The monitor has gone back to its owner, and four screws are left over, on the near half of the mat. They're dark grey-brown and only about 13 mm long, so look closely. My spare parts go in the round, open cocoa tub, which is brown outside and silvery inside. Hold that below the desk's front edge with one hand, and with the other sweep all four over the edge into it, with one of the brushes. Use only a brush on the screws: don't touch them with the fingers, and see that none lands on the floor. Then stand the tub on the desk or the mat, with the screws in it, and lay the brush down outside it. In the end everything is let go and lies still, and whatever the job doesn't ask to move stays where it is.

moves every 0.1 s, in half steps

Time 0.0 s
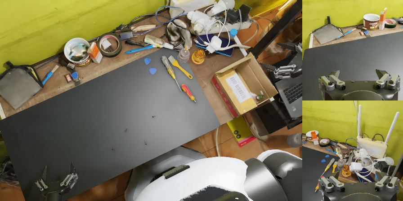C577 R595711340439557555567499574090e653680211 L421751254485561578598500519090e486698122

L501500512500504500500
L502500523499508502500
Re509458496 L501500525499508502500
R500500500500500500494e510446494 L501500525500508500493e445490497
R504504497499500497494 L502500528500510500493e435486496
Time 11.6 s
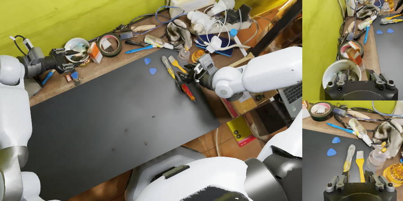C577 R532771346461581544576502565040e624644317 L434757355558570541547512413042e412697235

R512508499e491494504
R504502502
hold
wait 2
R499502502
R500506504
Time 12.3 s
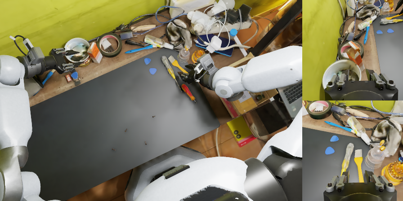C577 R533773347462581544576501565040e623644318 L434757355558570541547512413042e412697235

R502508505
R503508504
R502508505
R502508505
R501508507
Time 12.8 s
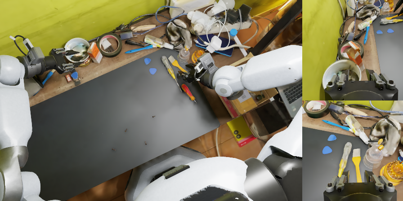C577 R534775348462582544576501564040e622644318 L434757355558570541547512413042e412697235

R499508506
R499506506500498500500
R500506504
R500508504
R501510503
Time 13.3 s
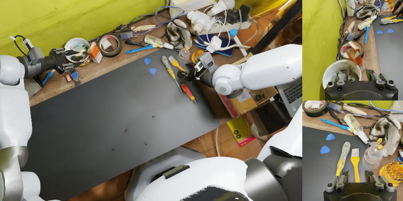C577 R534776349462582543576501565040e622645319 L434757355558570541547512413042e412697235

R498508504
R496508504
R494508504
R497506501
R498506499
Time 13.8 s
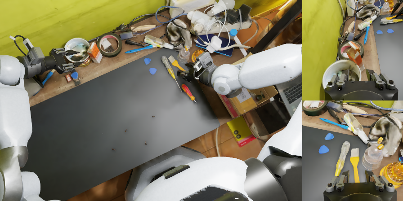C577 R533778350462582544576501565040e620646320 L434757355558570541547512413042e412697235

R498508499
R498508499
R498508499
R498508499
R500500500
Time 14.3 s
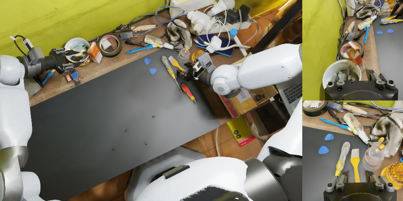C577 R533779351461581544576501565040e619647321 L434757355558570541547512413042e412697235

R500500500
hold
hold
hold
R500500500502500501494 L504510500500502500494
R500500500502500501494 L508522502500502500494
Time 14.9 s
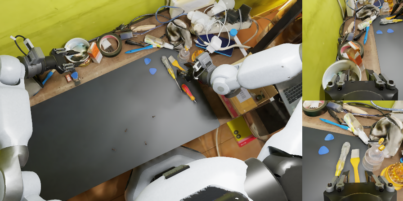C577 R533779351461581544576501565038e619646321 L434758355559570541546512412040e412697235

R501502498500500500492 L509530500500500500494
R501502498500500500495 L506528496
R501500498500500500494 L506528496497500501488
L509528500499500502488
L510528498500500500491
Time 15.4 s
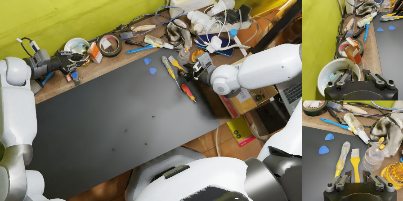C577 R533779351461581544576501565028e619647321 L436764356558570541546513412025e413699236

L506520496
R500500500500500500494 L503510499498500499488
R500500500500500500494 L501504498500500500494
R500500500500500500488 L499502497500500500489
R500500500500500500488 L499502497500500500491
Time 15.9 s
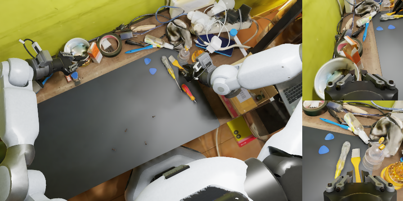C577 R533779351461581544576501565022e619647321 L437765356559570541546512412011e414700236

R500500500500500500489 L497504496499500502492
R500500500500500500494 L497502496499500502495
R500500500500500500494 L499502497500500500495
R500500500500500500494
R500500500500500500504
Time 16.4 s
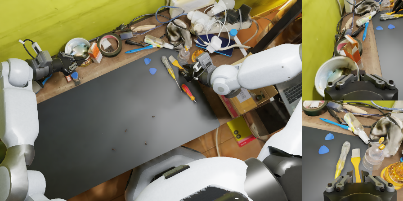C577 R533779351461581544576501565021e620646320 L437766355559570541546512412005e414700236

R500490500 L497486496500500500504
R500480500 L496472496
R495458497 L489450490
R490444493 L487432487
R489462495 L488450492
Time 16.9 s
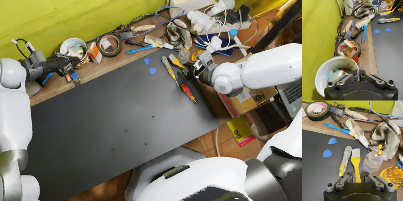C577 R532771350462581544576501565021e623643318 L434758352558570541547512412005e411697233

R494486499 L499478502e492484498
L505492503e496490504
L498494504
L498492504
L500492504
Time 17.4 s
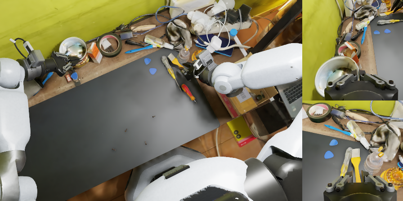C577 R532771350461581544576501565021e623642317 L435757352559570540546512412005e410696232

L501494503
L501496503
hold
hold
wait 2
L493498492
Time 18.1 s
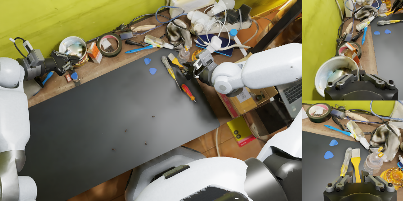C577 R532770350461581544576501565021e623642317 L434756352559570541546513412005e409696231

L486496484
L478494460
L476494441
L487496428
L504496426
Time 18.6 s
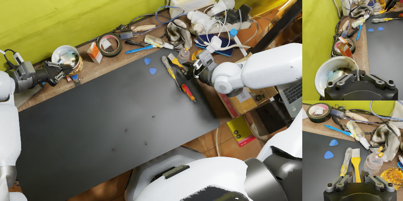C577 R532770350461581544576501565021e623642317 L429754340558570541547513413005e405694220

L510498436
L518500437
L526500435
L531502428
L522502455
